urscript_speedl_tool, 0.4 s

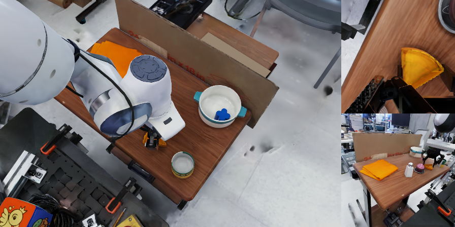R -42 775 311, 0 100 0, 11 0 99, 58. Camera 792, 0 90 44, 100 0 0

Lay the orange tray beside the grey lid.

speedl(in_tool([0.001, -0.001, 0.000, 0.00, 0.00, 0.00]), a=5)
rq_move(188)
